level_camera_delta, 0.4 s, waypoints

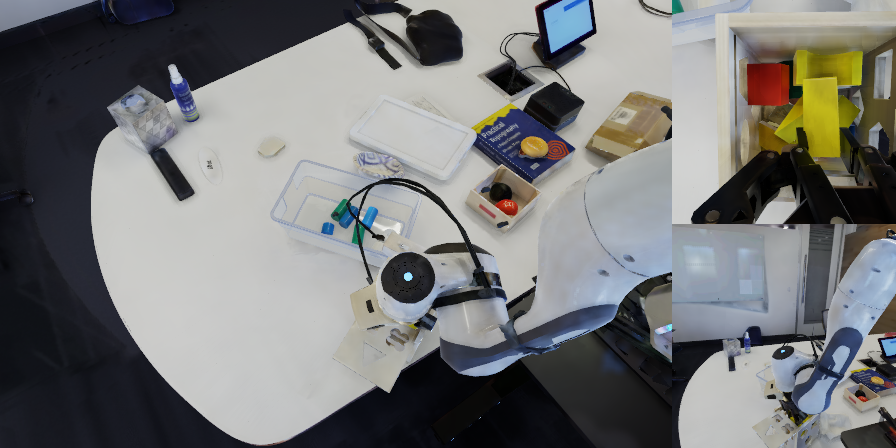R 122 851 317, 10 97 22, 86 3 -51, 32. Camera 968, -1 85 53, 100 1 0

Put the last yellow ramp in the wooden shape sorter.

R498499499499499500468
